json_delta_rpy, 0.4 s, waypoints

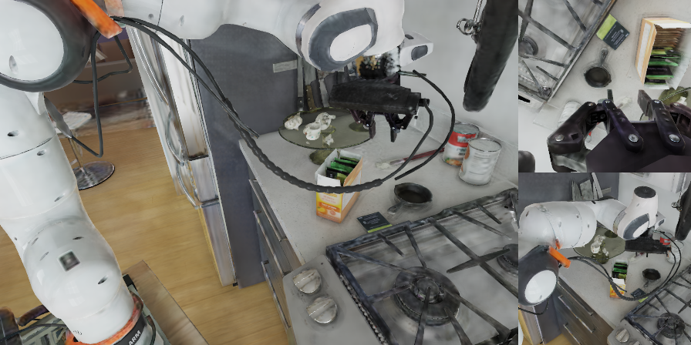R 625 -179 236, 31 2 -95, -22 97 -5, 40. Camera 38 -491 576, 50 67 -55, 75 -65 -10

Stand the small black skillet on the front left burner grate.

{"arm": {"position": {"x": 65.6, "y": 1.9, "z": -61.4}, "rotation": {"roll": -5.8, "pitch": 9.4, "yaw": 18.0}}}
